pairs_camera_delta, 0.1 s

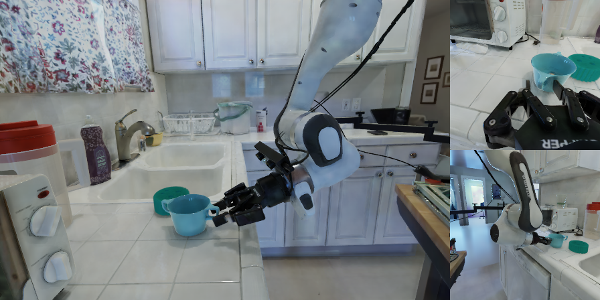R -20 145 492, -92 38 -9, -20 -24 95, 50. Camera 305, -4 -97 -25

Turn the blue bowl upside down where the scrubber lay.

position x=+0 y=+0 z=+0 rotation rx=+0.0 ry=-0.1 rz=+0.0 grip=-3
